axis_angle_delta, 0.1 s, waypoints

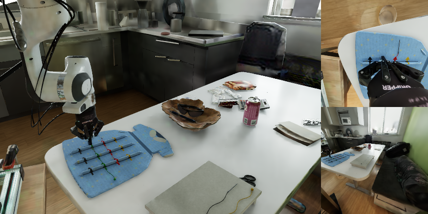R 305 350 19, 0 0 -100, 98 19 0, 1. Camera 277 -510 572, 32 84 -44, 93 -36 0

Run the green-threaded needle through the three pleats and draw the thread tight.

position: -0.5 2.6 0.1; rotation: 0.12 0.32 0.94 0.3; gripper: 0.0
